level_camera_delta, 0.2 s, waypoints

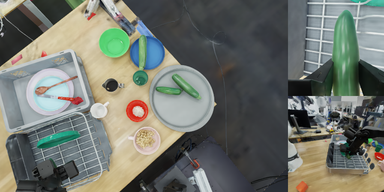R -376 881 -218, -35 93 10, 86 27 43, 23. Camera 1054, 0 99 12, 100 0 0

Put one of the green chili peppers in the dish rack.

R496513500501500500496
